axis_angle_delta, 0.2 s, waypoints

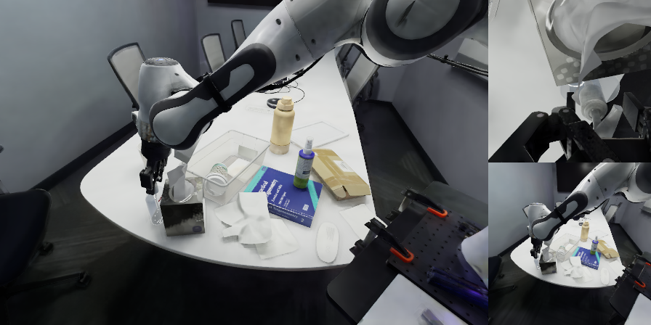R 681 429 140, 13 16 -98, -72 69 2, 52. Camera 131 572 597, 62 -53 -58, -63 -78 4

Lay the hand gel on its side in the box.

position: 0.8 0.4 -0.7; rotation: -0.55 -0.83 0.07 1.3
